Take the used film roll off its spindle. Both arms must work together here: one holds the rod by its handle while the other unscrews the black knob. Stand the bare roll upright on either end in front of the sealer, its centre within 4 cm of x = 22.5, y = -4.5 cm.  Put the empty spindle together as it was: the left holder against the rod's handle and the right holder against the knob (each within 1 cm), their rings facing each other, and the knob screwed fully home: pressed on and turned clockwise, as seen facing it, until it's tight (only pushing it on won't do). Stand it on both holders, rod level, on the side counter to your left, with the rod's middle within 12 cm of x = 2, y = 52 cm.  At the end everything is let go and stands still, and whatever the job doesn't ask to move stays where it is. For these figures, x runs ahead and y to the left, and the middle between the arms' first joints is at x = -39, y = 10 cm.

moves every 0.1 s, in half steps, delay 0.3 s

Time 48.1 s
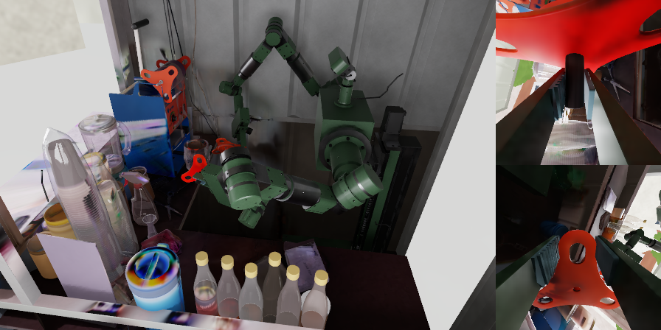C534 R491686557504549413531416455041e523580595 L453674489426519564532594509018e493595393

R466466483471508525490e478526521
R470474489477510523490e482522516
R478480495484508516490e488514512
R488490498492504508490e494508506
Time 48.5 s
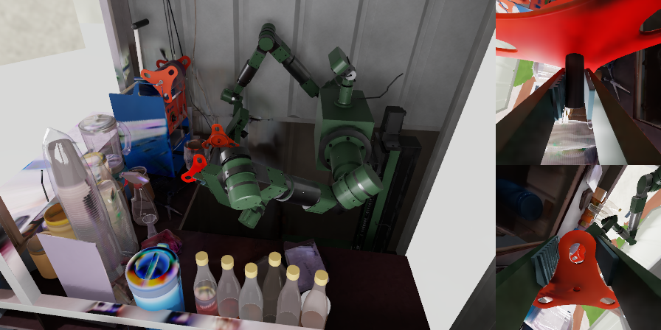C534 R483677550492523403549416476041e517586600 L453674489426519564532594509018e493595393

R496496500e498504502
hold
hold
hold
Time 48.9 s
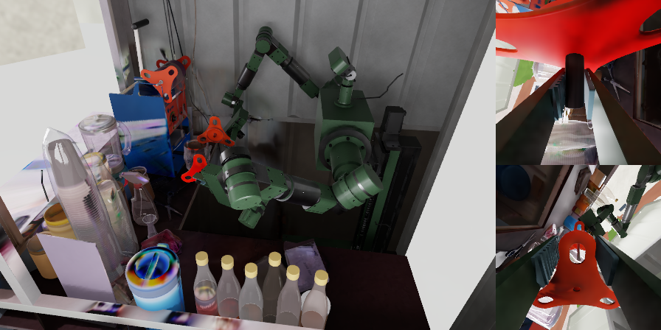C534 R480675550487514402555418481041e515588602 L453674489426519564532594509018e493595393

hold
R495502474e502498500
R486506424504496500490e508492498
R486504416506496500490e510490498
R495498458e506494500
R500496492
hold
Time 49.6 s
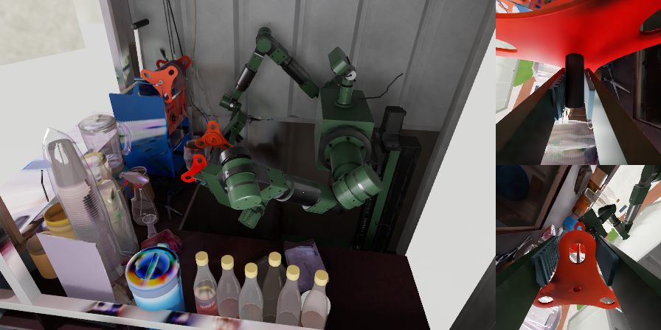C534 R478675538489516402555419480041e516588602 L453674489426519564532594509018e493595393

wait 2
R500502494e498502500
R498504484e498504500
R498502484e498504500
R500500492e498502500
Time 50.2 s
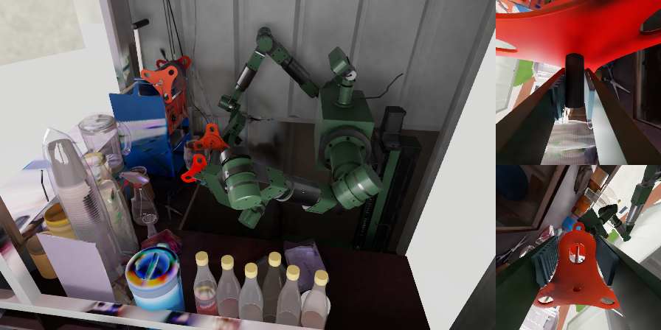C534 R478675536488517402555419480041e516587602 L453674489426519564532594509018e493595393

hold
hold
hold
hold
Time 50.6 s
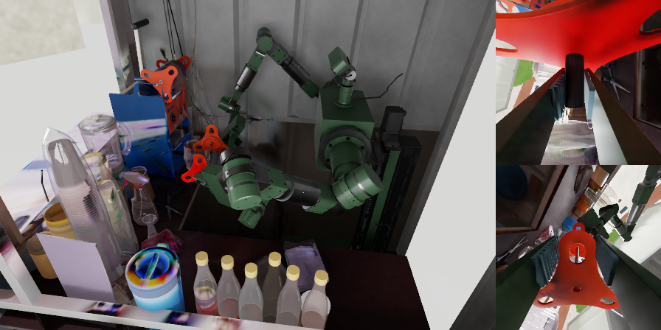C534 R478675534489517402555419480041e516587602 L453674489426519564532594509018e493595393

R498502494e498504500
R494506482e496508500
R494506480e496508500
R498502492e498504500
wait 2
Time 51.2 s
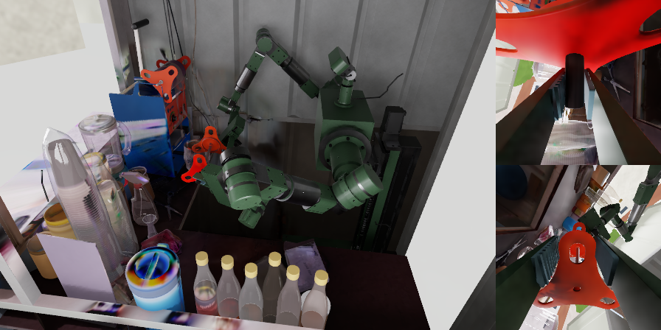C534 R477676531489516402555419480041e516588602 L453674489426519564532594510018e493595393

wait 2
R498502484e498504500
R495506456e494508500
R495506452e494510502
R497502476e496506502
R500500496
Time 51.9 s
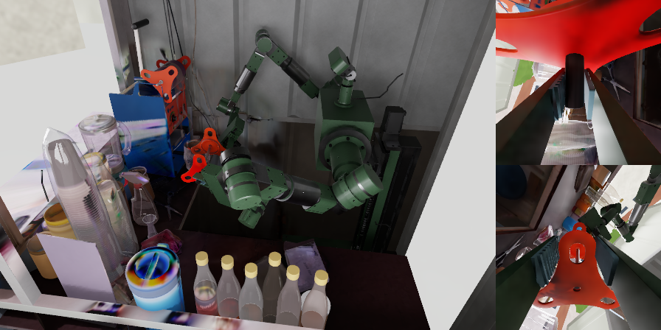C534 R476677527488517402555419480041e516588602 L453674489425519564532594510018e493595393

hold
hold
hold
R500500500500500500514
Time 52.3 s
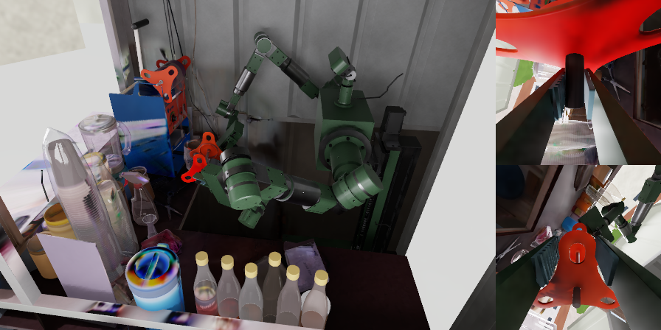C534 R476677524488517402555419480041e515589602 L453674489426519564532594509018e493595393

R500500500500500500513
R500500500500500500509
hold
hold
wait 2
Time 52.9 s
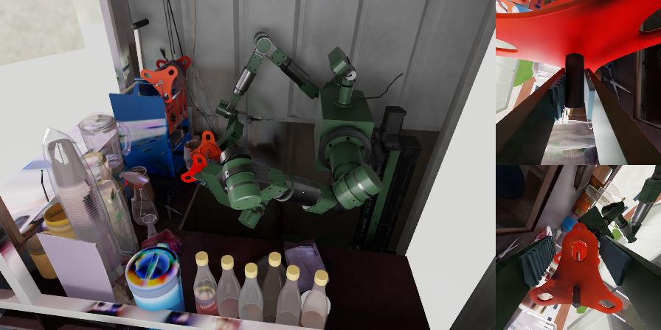C534 R476677524488517402555419480055e515589603 L453674489426519564532594509018e493595393

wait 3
R507502522e502498500
R522500566e504492498
R524496573e506490498
R511498534e502496498
R502500506
hold
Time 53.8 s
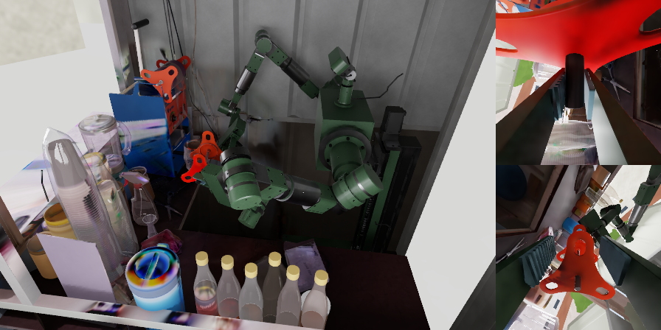C534 R479677534488516402555419480055e515588602 L453674489426519564532594509018e493595393

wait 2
R502502500502498500500e500500500
R508514504508494500500e502498496
R516528508516488498500e504498490
R522540513524482497500e506494484
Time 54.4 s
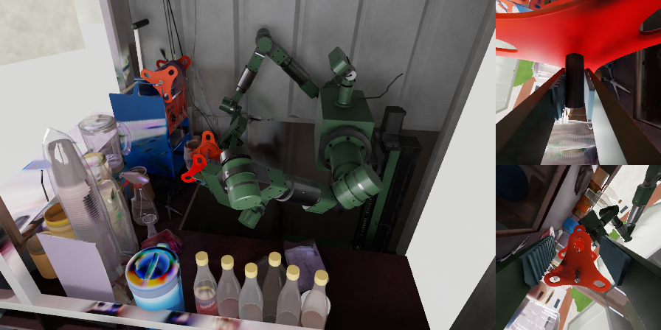C534 R480677535489517402555419480055e516588602 L453674489426519564532594509018e493595393

R525548525532478497500e510492480
R521558540538476499500e511492476
R515562556544476501500e511492474
R508564574552476501500e513490472
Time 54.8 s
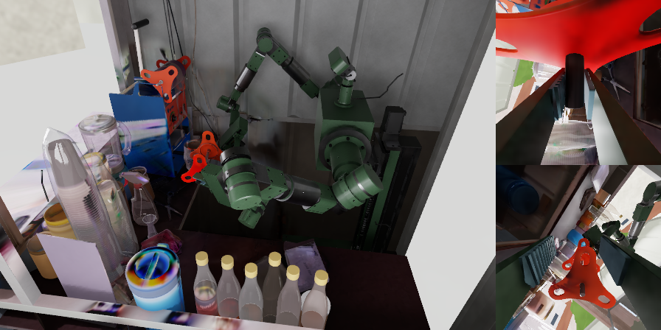C534 R484685538502534406556422473055e517587599 L453674489426519564532594509018e493595393

R494558588556476505500e515490470
R476548603556480509500e515492470
R463538613558484511500e515492470
R451522617558486515500e517492470
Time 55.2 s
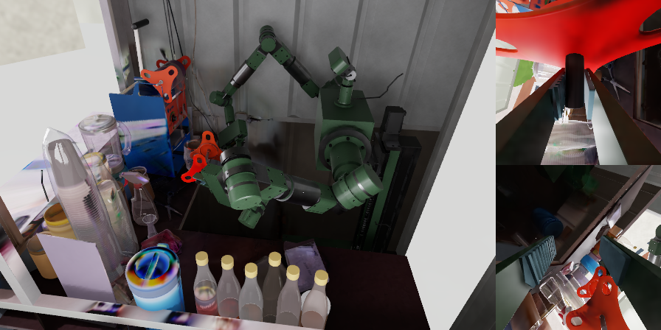C534 R486699553517566427563436457055e520585593 L453674489426519564532594509018e493595393

R439504615556486517500e517492470
R433490610552488519500e515494474
R432478600546490519500e513496476
R436470584538494517500e512496480
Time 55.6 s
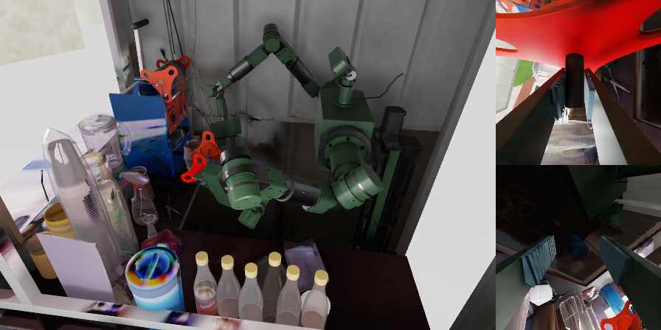C534 R476704578515592464574465442055e523583587 L453674489426519564532594509018e493595393

R446468567532496515500e510498484
R459472549524496511500e508498488
R475482527512496508500e504500492
R490494510e502500498
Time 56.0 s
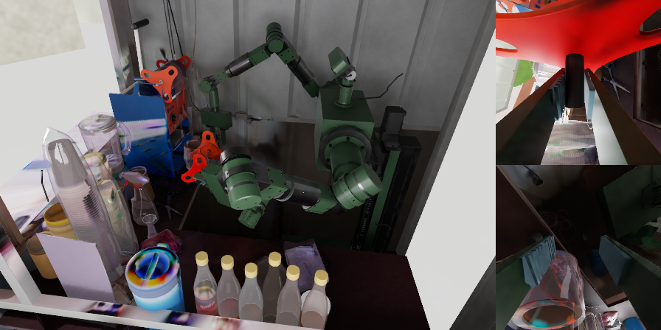C534 R463699597504600494580493440055e526582583 L453674489426519564532594509018e493595393

R498498502
hold
hold
hold
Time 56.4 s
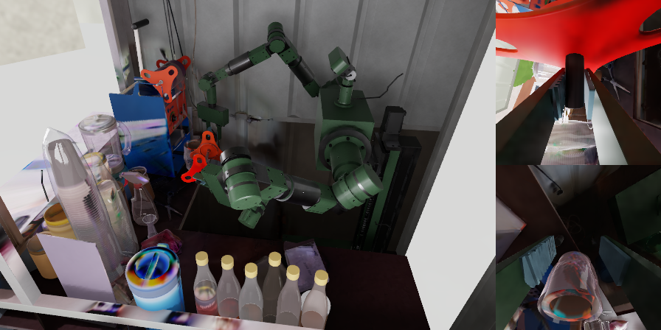C534 R459697600500600499581499441055e526583581 L453674489426519564532594509018e493595393

R482516502e482520500
R446552507e450560507
R426582512e430590512
R446572509e446576509
R480536504e476536505
R498508500
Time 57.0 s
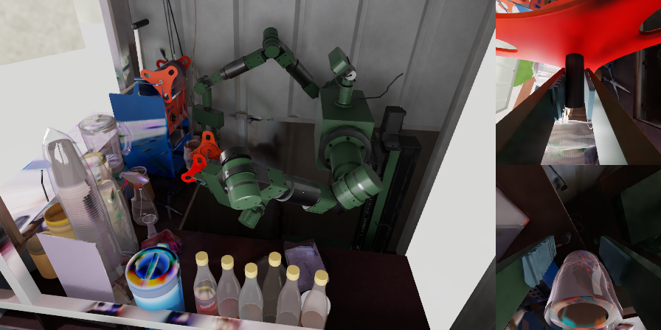C534 R449706601499600500581501441055e520589582 L453674489426519564532594509018e493595393

hold
hold
hold
R498524500e492514500
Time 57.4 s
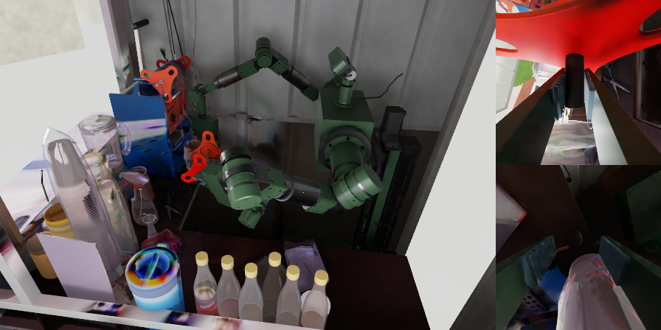C534 R447711602500600500581500441055e514598583 L453674489426519564532594509018e493595393

R496566502e478538503
R498574502e476542505
R502540500e488522502
R502508500
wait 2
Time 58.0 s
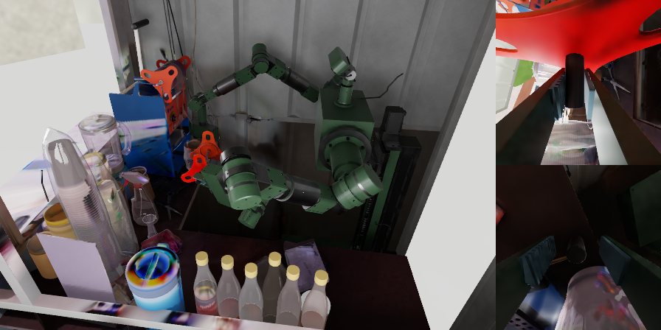C534 R447722602500600500581499441055e512603583 L453674489426519564532594509018e493595393

hold
hold
R500500500500500500460
R498500500500500500460
R500500500500500500463
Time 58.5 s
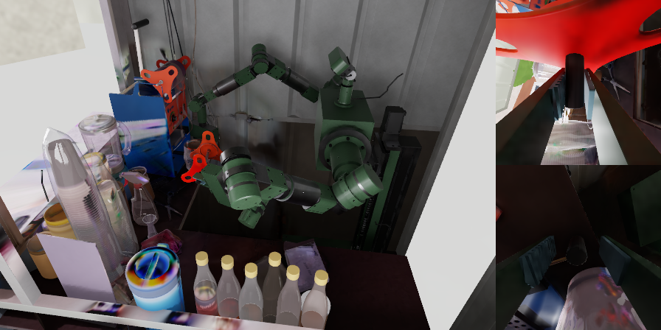C534 R446722602500600500581500441055e512603583 L453674489426519564532594509018e493595393

R502500500500500500481
R500500500500500500483
R498500500500500500483
R500500500500500500483
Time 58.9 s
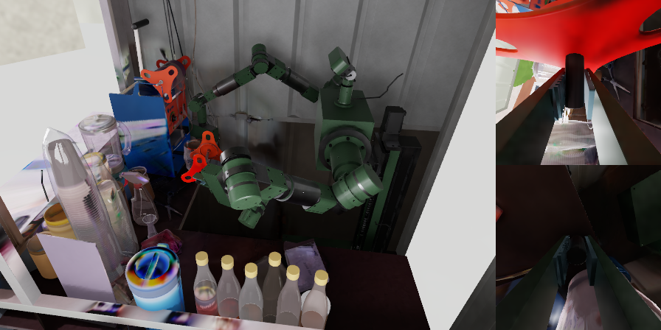C534 R446722602500600500581500441018e512602583 L453674489426519564532594509018e493595393

R506470500
R510440498
R526420495
R544408493
R558408491e565428466
R566414490e571430466
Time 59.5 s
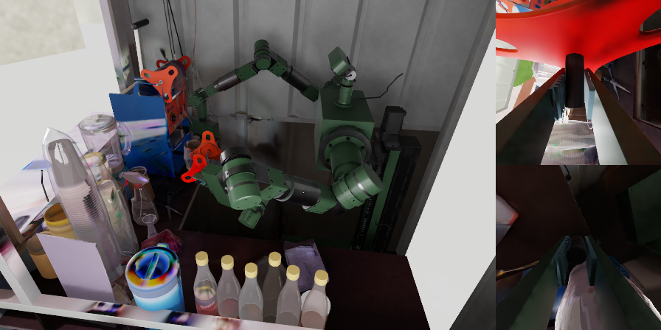C534 R449711602500600500581500441018e517595582 L453674489426519564532594509018e493595393

R538452495
R508486498
hold
hold
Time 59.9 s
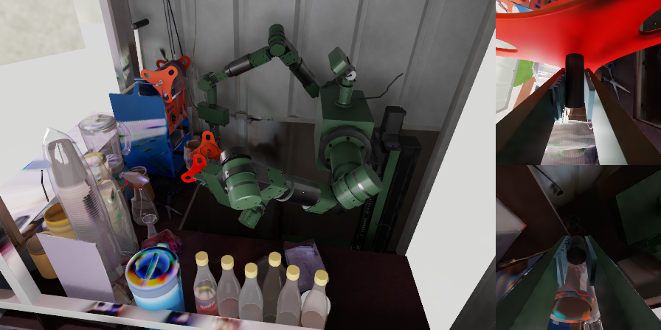C534 R461695600500600500581500441018e527583577 L453674489426519564532594509018e493595393

hold
R504502496498502498490e498502500
R511510478490508496490e496502506
R523518453478514493490e492500514
R534522433468518489490e488500520
R538518413460522485490e487500526
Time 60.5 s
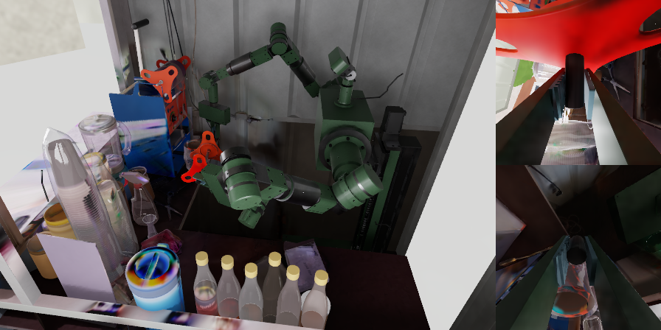C534 R462696598500600497579498439018e528582578 L453674489426519564532594509018e493595393

R538510397454526483490e485502530
R535498389448530481490e483502532
R529482383443532479490e481504536
R517464384441532479490e481504540
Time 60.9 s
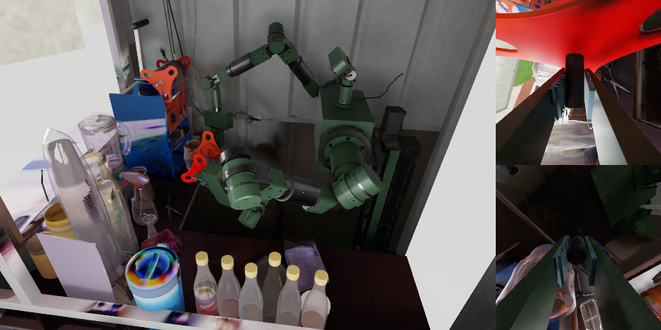C534 R469700580508594467567470432018e526582582 L453674489426519564532594509018e493595393

R505446390439532479490e481506540
R494432404440532481490e483506540
R484424420444530483490e485506538
R474420437446530483490e485506536
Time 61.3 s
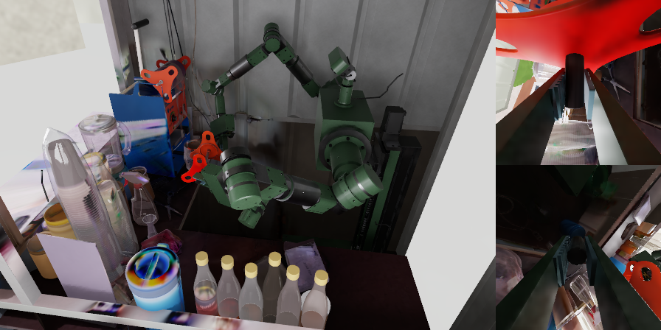C534 R473692555508568427543432441018e522583590 L453674489426519564532594509018e493595393

R469424455452528485490e487508534
R469430471458524489490e489506528
R472440485466518493490e491506522
R478458493476514495490e492504518
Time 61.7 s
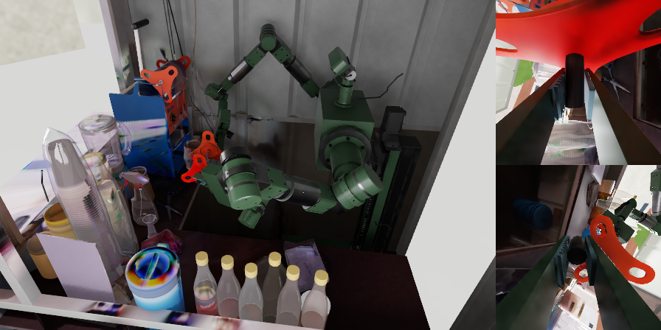C534 R468675540495533406522408467018e519584598 L453674489426519564532594509018e493595393

R486476496486508496490e496502510
R496492500e498502504
R500498500
hold
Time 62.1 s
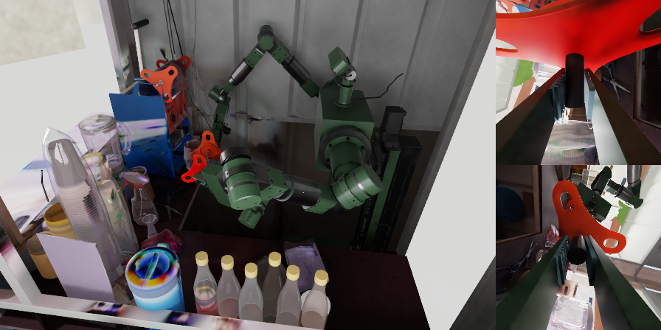C534 R464666538486515402515403483018e518585602 L453674489426519564532594509018e493595393

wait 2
R498502494e500500500
R494502484e500502500
R494500482e500500500
R498500492e500500500
hold
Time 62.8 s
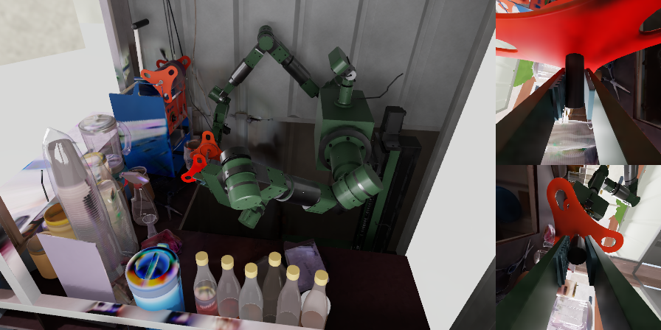C534 R463666536486514402515403484018e517586602 L453674489426519564532594509018e493595393

hold
hold
hold
R498502498
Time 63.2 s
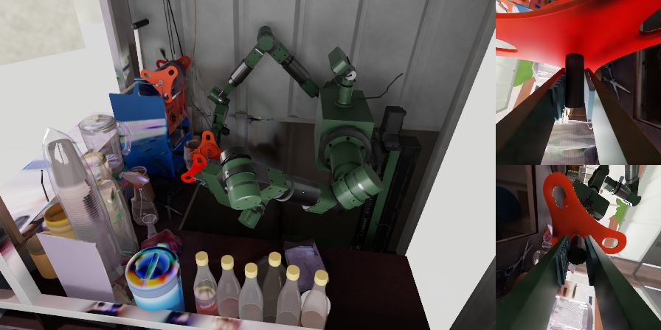C534 R463666535486514402515403484018e517586602 L453674489426519564532594509018e493595393

R498502498
R498502496
R498504496
hold
R500500498
R500500496
R500502496e500498510
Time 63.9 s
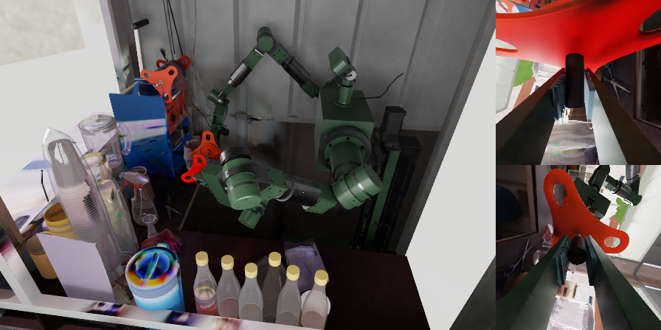C534 R463666535486514402515402484018e517586602 L453674489426519564532594509018e493595393

R500500496e498498512
R498500496
R498500496
R500500496
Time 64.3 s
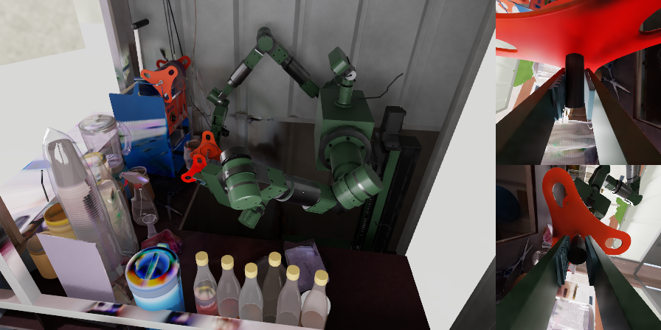C534 R462667534486514402515402484018e517587602 L453674489426519564532594509018e493595393

R500500496
R500502496
R500502496
R500500494
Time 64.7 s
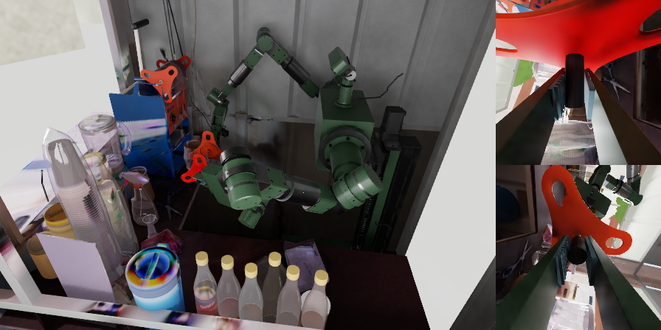C534 R462667533486514402515402484018e517587603 L453674489426519564532594509018e493595393

R498500494
hold
Re500498510
Re500498510
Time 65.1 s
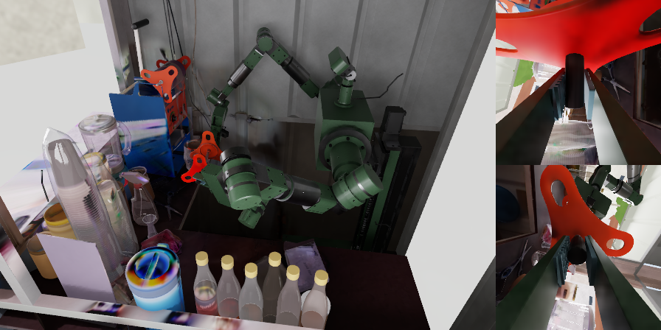C534 R462667532486514402515403484018e517587602 L453674489426519564532594509018e493595393

hold
hold
hold
hold
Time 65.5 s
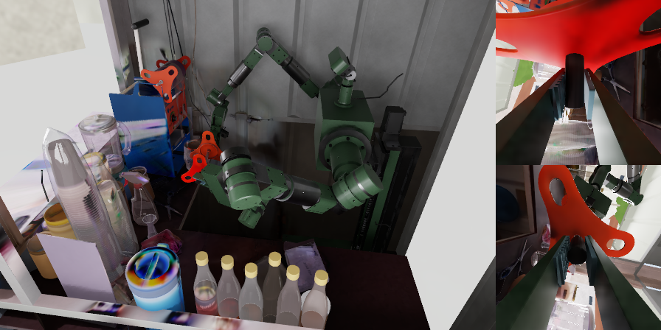C534 R462667532486514402515402484018e516587603 L453674489426519564532594509018e493595393

R500502490e500500500
R497506472e498504496
R495504470e498506496
R498502486e500502498
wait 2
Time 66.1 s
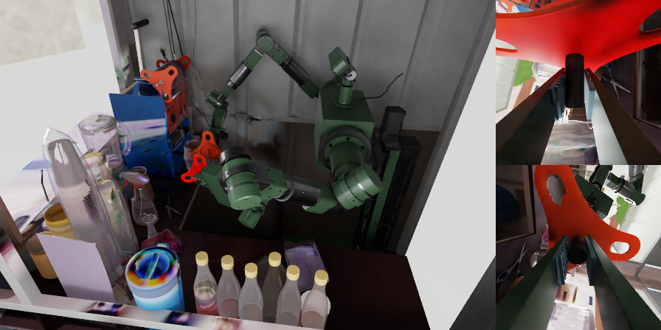C534 R461667528486514402515403484018e516587603 L453674489425519564532594509018e493595393

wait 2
R500500498e500500500
R500500494e500500500
R500500494e500500500
Re500500500
hold
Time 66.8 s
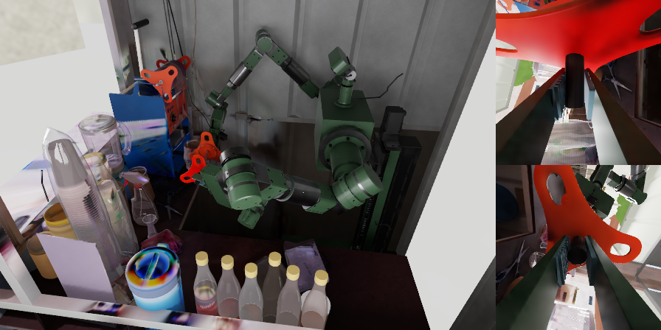C534 R461668527485514402515403483018e516588602 L452674488425519563532594509018e493595392

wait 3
R500500500498502488490
R500500500497504476490
R500500500495506462490
R502500500493506452490
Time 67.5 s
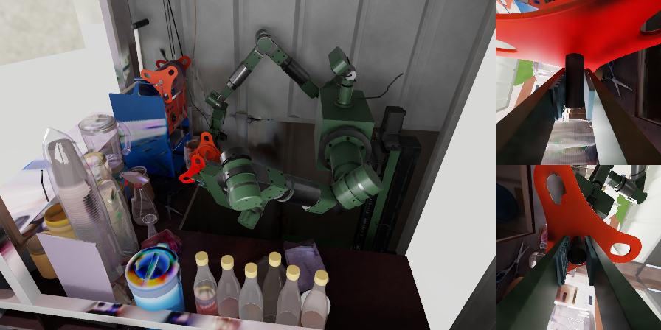C534 R461668527485514402511402484018e516588603 L452674488425519563532594509018e493595392

R500500500490510434490
R500500500488512418490
R500500500486512412490
R500500500486514406490
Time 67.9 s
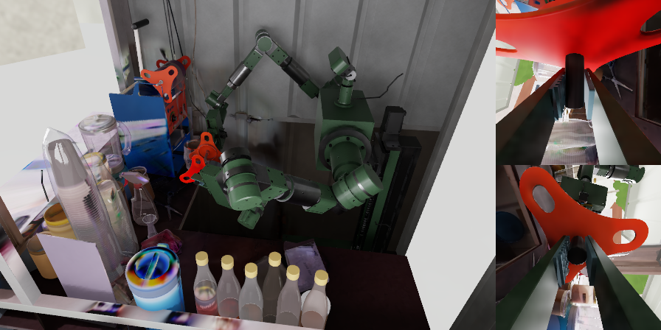C534 R461668527485515402471405490018e516588604 L452674488425519563532594509018e493595392

R500500500486514410490
R500500500488512414490
R500500500490510430490
R500500500493508446490
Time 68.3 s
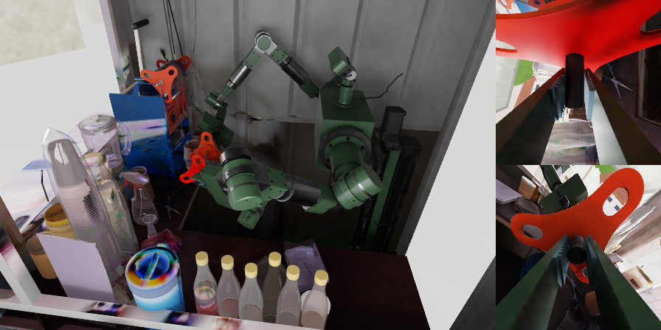C534 R460668527485514402415447505018e515588607 L452674488425519563532594510018e493595392

R500500500495504472490
R500500500498502494490
hold
hold
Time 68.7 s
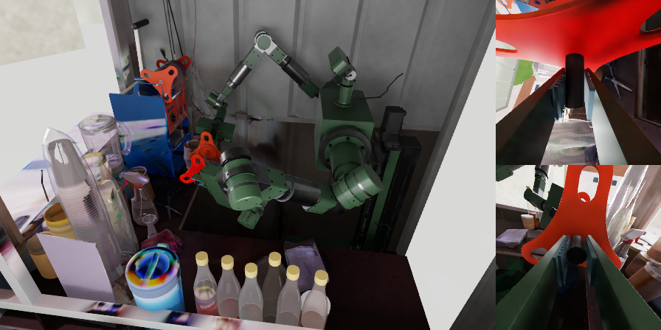C534 R460668527485515402402485512018e515588608 L452674488425519563532594510018e493595392

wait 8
R500500500498502488490
R500500500495504474490
R500500500498502482490
hold
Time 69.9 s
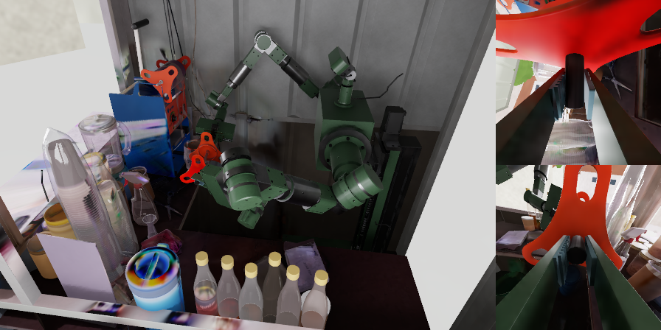C534 R460668527485514402402488513018e515588609 L452674488425519563532594510018e493595392

hold
hold
R500500500500500500531
R500500500500500500531
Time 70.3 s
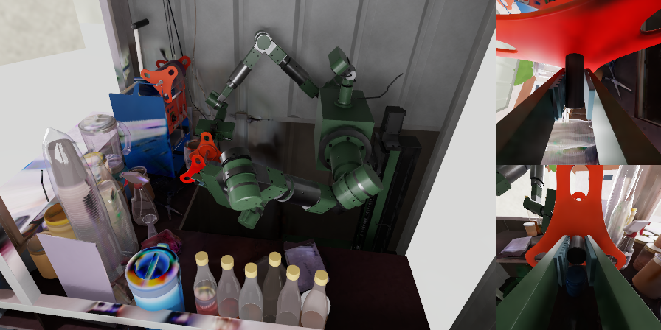C534 R461668527485514402401496514017e515588609 L452674488425519563532594510018e493595392

R500500500500500500521
hold
hold
hold
hold
